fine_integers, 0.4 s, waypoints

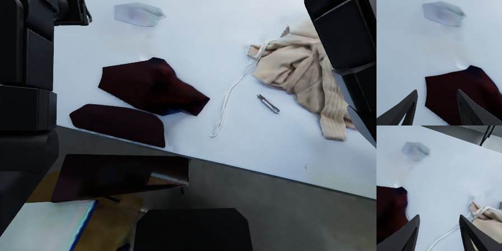R 720 -151 336, 79 28 -54, 34 -94 1, 54. L 740 331 252, 75 1 -66, 1 -100 0, 55. Base. Camera 220 27 507, 51 -1 -86, -2 -100 0
72001,-15088,33554,-25868,-4593,-14074,5446,73973,33069,25235,-28626,-192,-12900,5473,0,0,0

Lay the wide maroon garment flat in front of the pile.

72013,-15108,33593,-25975,-4483,-14176,5616,73974,33053,25218,-28784,-197,-12867,5600,-7,942,127
